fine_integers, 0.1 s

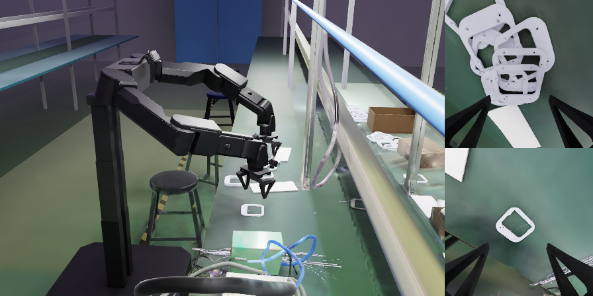R 525 -243 85, 0 0 -100, 71 -70 0, 99. L 554 263 44, -1 -13 -99, -85 52 -6, 99. Camera 560 -1766 809, -10 93 -34, 99 10 0
52486,-24263,8482,28983,12088,38,9860,55432,26315,4412,14959,-26777,1699,9914

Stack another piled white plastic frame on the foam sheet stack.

52347,-24204,8281,29074,12085,-59,9996,55746,25690,4058,14949,-26798,1933,9970
